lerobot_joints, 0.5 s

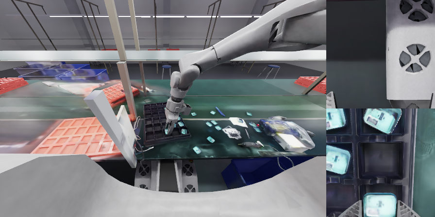R joints 29 -24 -124 -113 -108 47 -26, 148 -5 78, -2 15 -99, -98 -17 0, 41. L joints 151 1 -9 -121 -1 33 -8, -176 288 -242, 37 0 -93, 0 -100 0, 118. Base. Camera -229 24 564, 78 0 -63, 0 -100 0
{"right_j1.pos": 28.8, "right_j2.pos": -23.9, "right_j3.pos": -124.0, "right_j4.pos": -113.1, "right_j5.pos": -108.4, "right_j6.pos": 47.0, "right_j7.pos": -26.2, "right_grip.pos": 34, "left_j1.pos": 150.9, "left_j2.pos": 0.9, "left_j3.pos": -8.6, "left_j4.pos": -121.0, "left_j5.pos": -0.7, "left_j6.pos": 32.9, "left_j7.pos": -8.2, "left_grip.pos": 99, "forward.pos": 0.0, "left.pos": 0.0, "turn_left.pos": 0.0}

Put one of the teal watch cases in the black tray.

{"right_j1.pos": 28.2, "right_j2.pos": -23.7, "right_j3.pos": -124.3, "right_j4.pos": -113.0, "right_j5.pos": -108.7, "right_j6.pos": 46.7, "right_j7.pos": -25.8, "right_grip.pos": 31, "left_j1.pos": 150.9, "left_j2.pos": 0.9, "left_j3.pos": -8.6, "left_j4.pos": -121.0, "left_j5.pos": -0.7, "left_j6.pos": 32.9, "left_j7.pos": -8.2, "left_grip.pos": 99, "forward.pos": -0.1, "left.pos": 0.0, "turn_left.pos": 0.0}
